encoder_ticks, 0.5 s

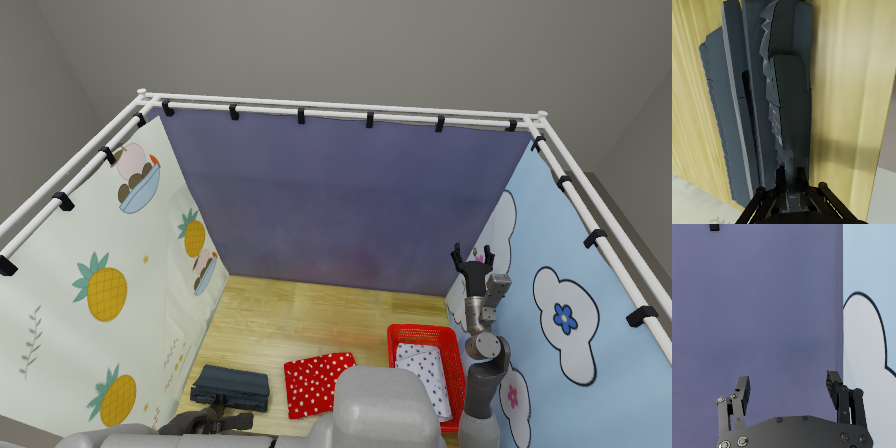R joints 14 12 4 -131 16 37 -7, 518 -256 586, 95 0 31, 0 -100 0, 72. L joints -26 103 99 -114 2 12 11, 206 461 45, 50 0 -86, -86 1 -50, 9. Camera -81 79 1283, 68 5 -73, 9 -100 2
2203,2187,2099,563,2234,2470,1965,72,1750,3217,3169,746,2066,2184,2178,9

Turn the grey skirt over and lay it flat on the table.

2203,2187,2099,563,2234,2470,1965,72,1764,3277,3222,702,2088,2167,2309,0
